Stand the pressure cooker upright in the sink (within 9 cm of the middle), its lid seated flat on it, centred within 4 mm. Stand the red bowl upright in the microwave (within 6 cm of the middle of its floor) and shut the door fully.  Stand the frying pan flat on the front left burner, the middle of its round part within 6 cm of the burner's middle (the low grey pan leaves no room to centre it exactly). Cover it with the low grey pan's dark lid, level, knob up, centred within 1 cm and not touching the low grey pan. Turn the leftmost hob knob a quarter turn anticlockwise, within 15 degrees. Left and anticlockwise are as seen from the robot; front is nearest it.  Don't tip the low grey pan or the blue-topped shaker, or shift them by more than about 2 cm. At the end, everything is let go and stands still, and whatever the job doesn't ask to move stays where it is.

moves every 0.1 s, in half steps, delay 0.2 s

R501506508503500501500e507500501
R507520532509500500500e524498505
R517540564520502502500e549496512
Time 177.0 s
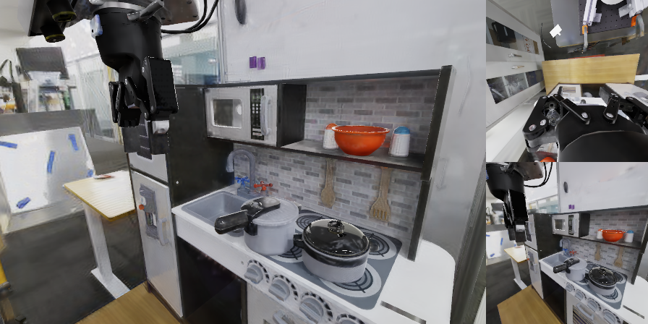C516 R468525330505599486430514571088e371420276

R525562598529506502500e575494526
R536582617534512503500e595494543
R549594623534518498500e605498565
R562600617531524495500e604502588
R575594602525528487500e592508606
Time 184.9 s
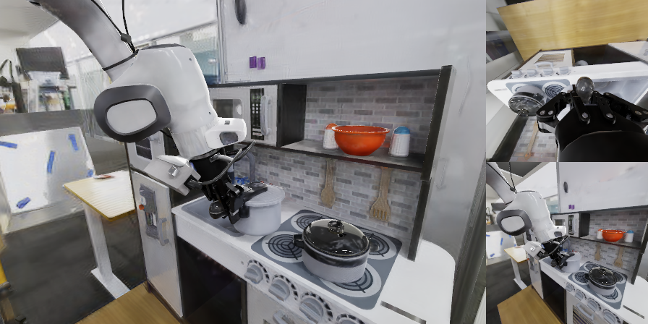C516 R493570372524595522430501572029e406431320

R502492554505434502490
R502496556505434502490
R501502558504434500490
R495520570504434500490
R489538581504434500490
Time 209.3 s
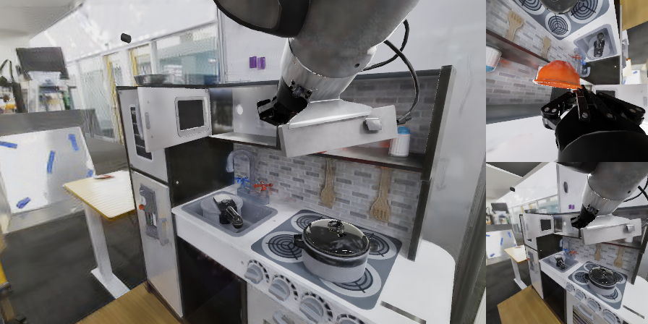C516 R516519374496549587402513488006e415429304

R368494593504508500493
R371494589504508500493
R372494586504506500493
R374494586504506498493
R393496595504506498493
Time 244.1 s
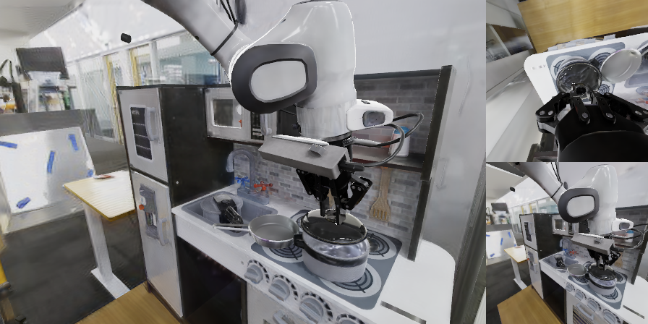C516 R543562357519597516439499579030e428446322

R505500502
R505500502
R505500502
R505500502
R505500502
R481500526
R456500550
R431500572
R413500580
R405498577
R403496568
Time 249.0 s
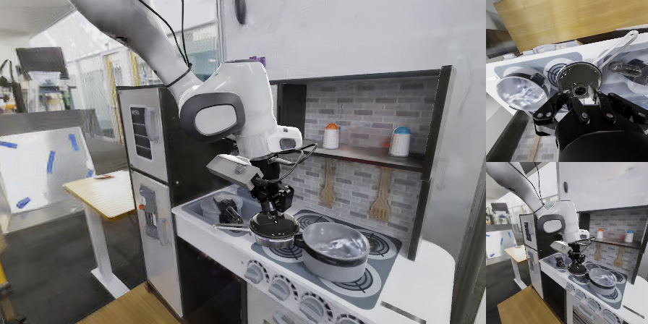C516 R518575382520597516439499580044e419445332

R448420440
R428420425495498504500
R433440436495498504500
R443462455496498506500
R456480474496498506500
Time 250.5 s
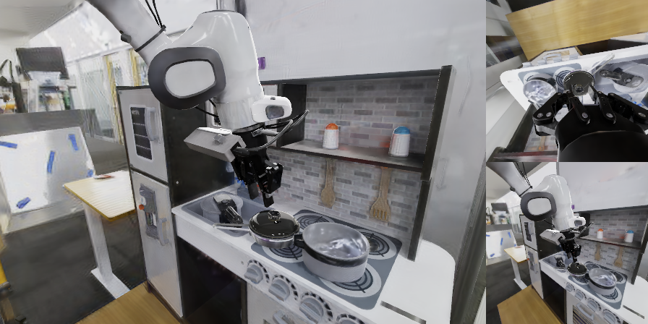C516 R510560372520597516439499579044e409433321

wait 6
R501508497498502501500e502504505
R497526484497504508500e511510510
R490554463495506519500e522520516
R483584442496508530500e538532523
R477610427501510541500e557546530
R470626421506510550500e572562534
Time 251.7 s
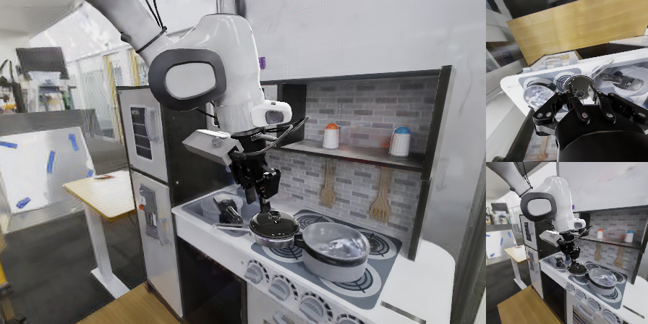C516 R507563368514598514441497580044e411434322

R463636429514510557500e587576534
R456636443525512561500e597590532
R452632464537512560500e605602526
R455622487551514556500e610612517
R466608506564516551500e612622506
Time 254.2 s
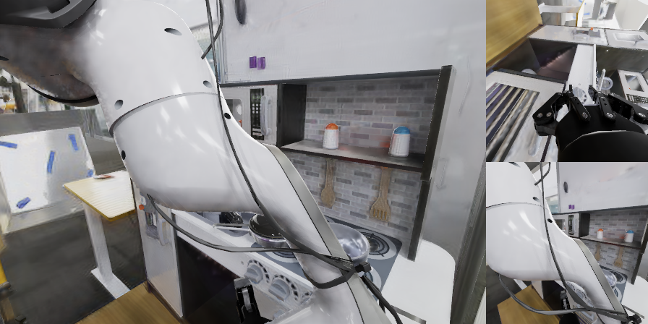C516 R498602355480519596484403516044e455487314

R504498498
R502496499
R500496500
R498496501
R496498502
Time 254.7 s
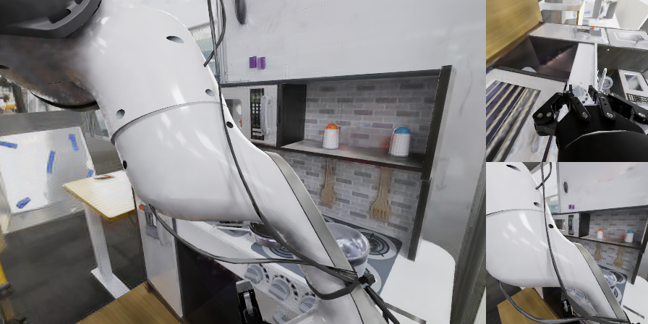C516 R499603355481518597483403515044e455489313

R496498502
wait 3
R498498520498500501490
R500498539498500501490
R505498552498500501493
R514500557
R518504547
R520504535495502502500
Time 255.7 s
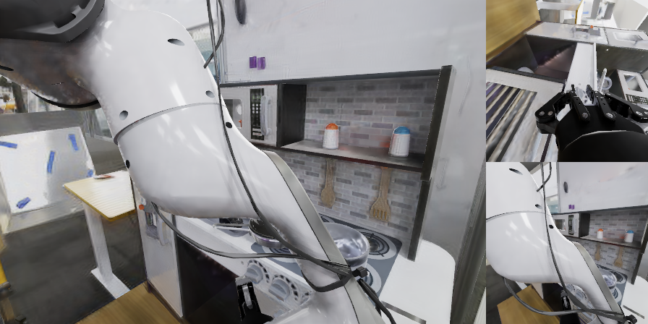C516 R498602359480516597483402512033e455489314

R517506519495504502500
R515506509495504502500
R511508504495504502500
R510508502495504502500
R510508502495504502466
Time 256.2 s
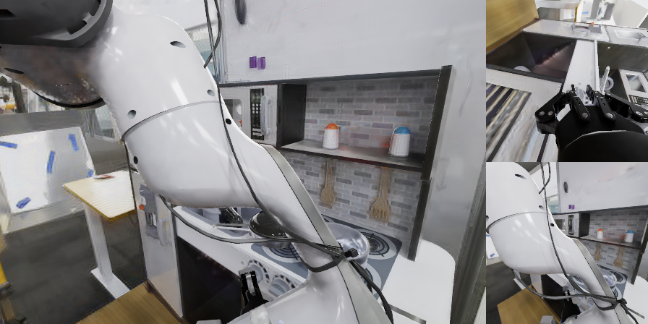C516 R499602365480516597483402512033e454489316

R510508502495502502466
R506506504496502502469
R504504505496500500479
R502500504498500501488
R502500504498500501489
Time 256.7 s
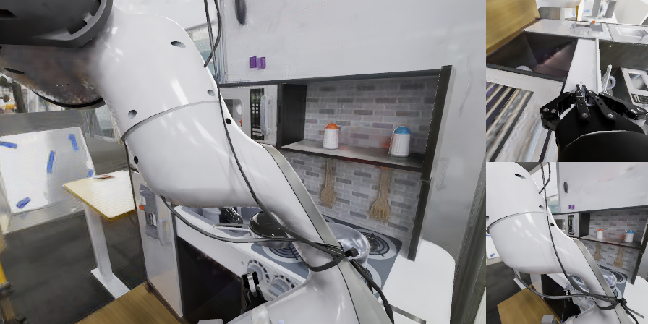C516 R500603364481517597484402514011e454489317

R502500504498500501489
R502500504498500501489
R502500504
R502500504
R502500504
R502500504
R502500504492500492490
R502502504485500485490
R502502504472500471490
R502504504460500459490
R503504503452500449490
R503504503447502443490
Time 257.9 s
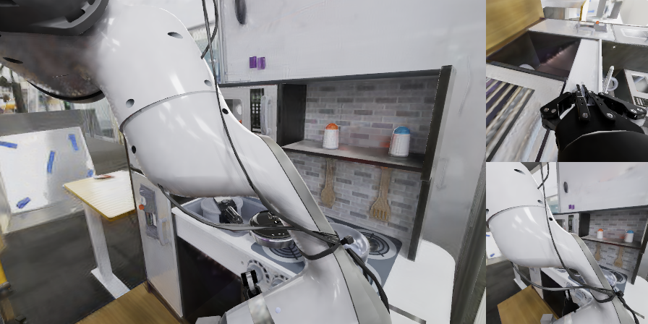C516 R500603364482523596478404519010e452485319

R503504503446504441490
R503504503447504438490
R505504502447504438490
R505504502447502438490
R505502502448500440490
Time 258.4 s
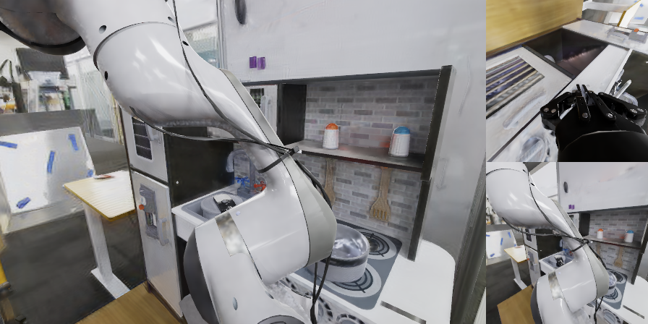C516 R501604364497559581447430549010e438468332

R505502502448500440490
R505502502450498441490
R507502501450498441490
R507500501450496441490
R507500501449494444490
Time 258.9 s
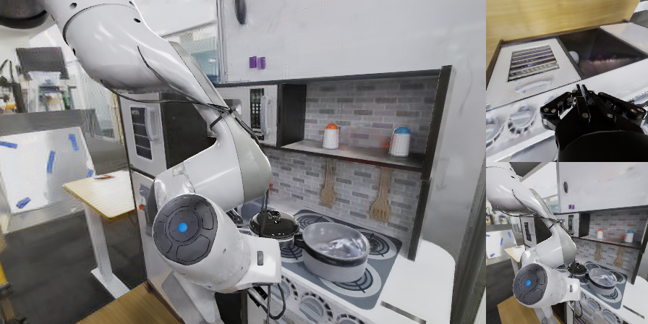C516 R501604363521577560431468565010e422459342

R507500501453492448490
R507500501455492452490
R505498502464490461490
R505498502469490468490
R506498504478490479490e436548543
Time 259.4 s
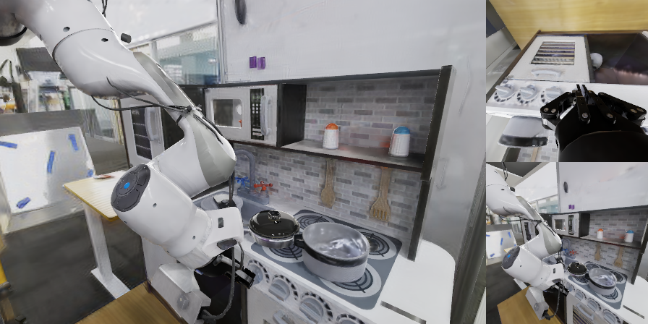C516 R502605363548580536430510570010e407463354

R504498505485490487490e457534527
R504500505490490491490
R504500505493492494490
R504500505494492496520
R504500505494492496520
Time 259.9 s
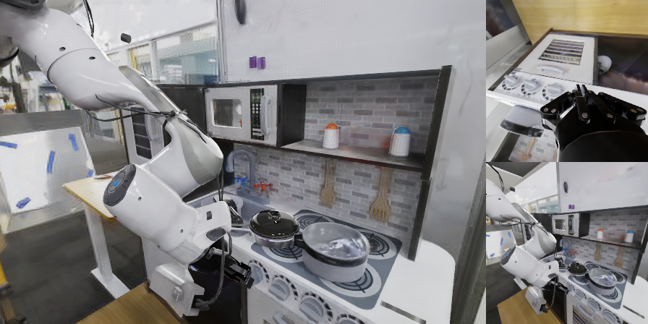C516 R502605363555578529431523568010e398469360

R504500505494492496520
R505498502496494495511
R508496494
R509494492
R508496494
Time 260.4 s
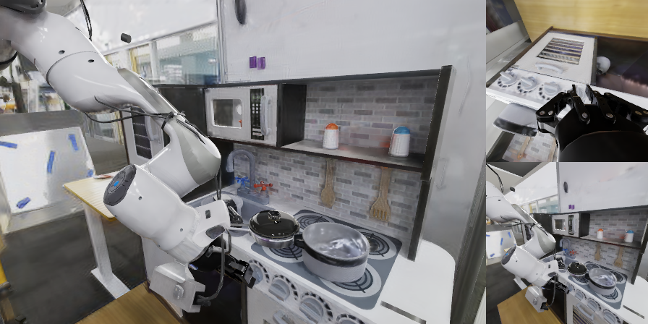C516 R501605364555578529428526565030e396470361

R505496498
hold
hold
hold
hold
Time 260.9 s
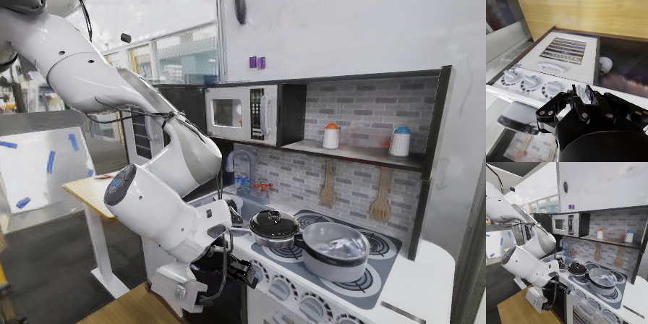C516 R503604363556578528429527565030e396470361

R486496489
R473492473
R457472456501500502540
R442450442501500502540e448446486
R430418439501500502540e431418471
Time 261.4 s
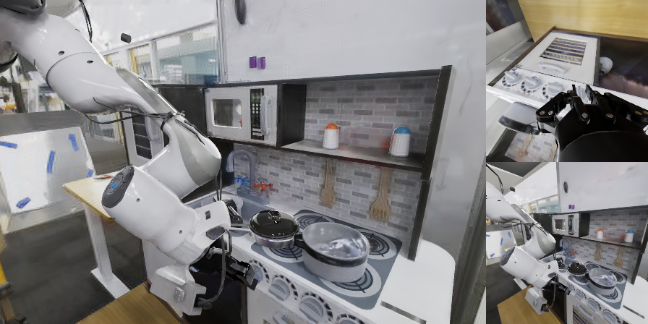C516 R502605361556578528429528565032e395470361

R419398439503498503540
R428420460504498505537
R440448478506498508528
R457476491506496508519
R472488495503496507511e494468481
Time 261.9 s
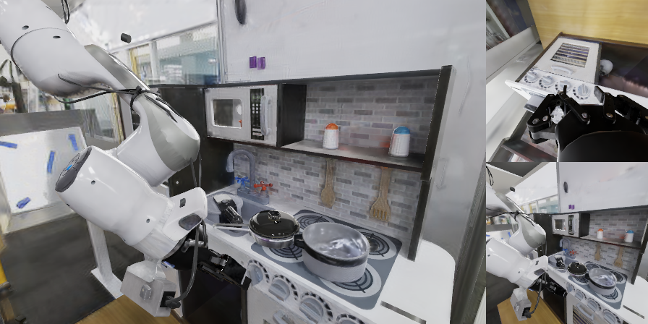C516 R495593351558577527431530565073e386462359

R480492498502496505500
R482494499502496505500
R485494500
R487494501
R492494501
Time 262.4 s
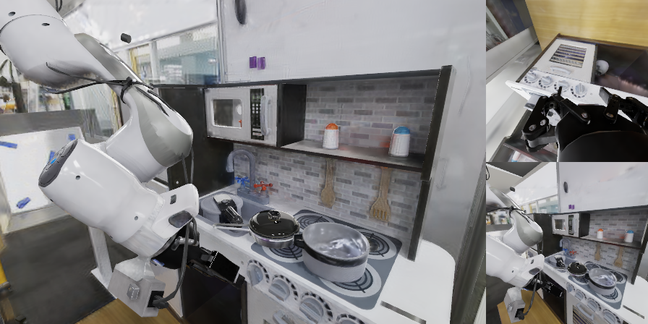C516 R492591350556578528429528564088e385458356

R496496502
hold
hold
R504502498
R504502498
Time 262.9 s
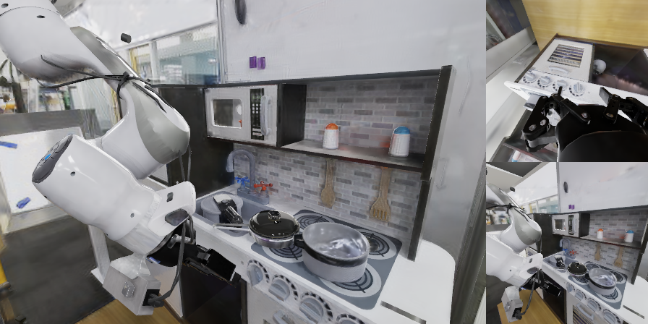C516 R490590350555578530428526565088e385455355

R504502498
R504502498
R504502498
R504502498
R504504498
R504504498
R504504498
R502502499
R503502501
hold
R502500504
R502500504
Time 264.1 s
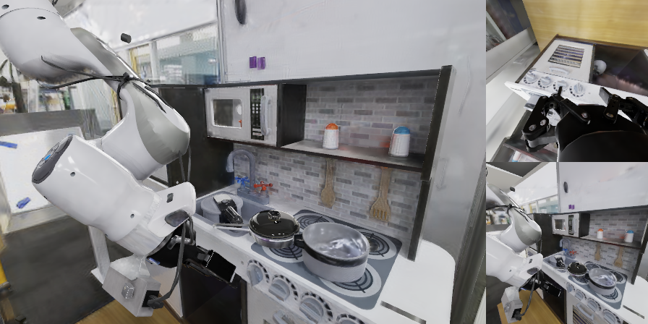C516 R491591350555578529428526565088e385456355

hold
hold
hold
hold
hold
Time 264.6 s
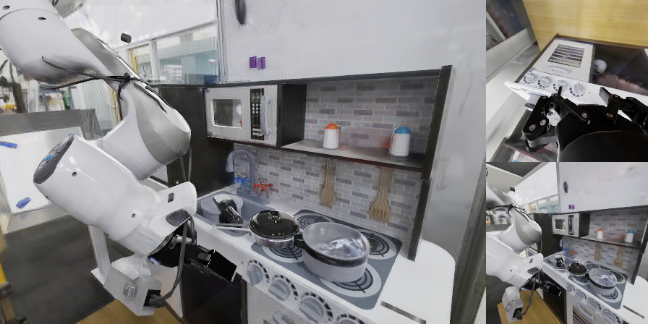C516 R491590350555578530428526565088e385456355

done
